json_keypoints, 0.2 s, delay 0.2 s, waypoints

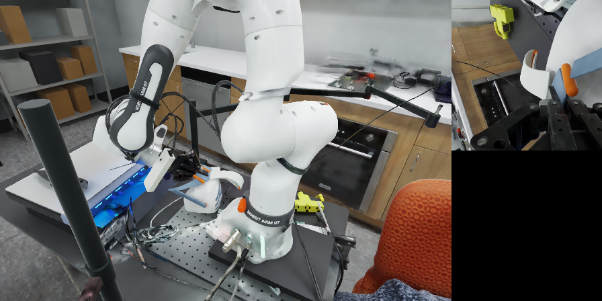R 256 -84 128, -63 -54 -56, 48 30 -83, 5. Camera -124 478 634, 40 -75 -53, -88 -47 0
{"arm": {"points": [331.5, -19.9, 195.2, 249.9, -88.0, 138.2, 261.7, -80.6, 117.9]}}

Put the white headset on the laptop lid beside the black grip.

{"arm": {"points": [338.7, -21.3, 249.9, 257.3, -87.5, 190.8, 266.9, -81.4, 174.2]}}
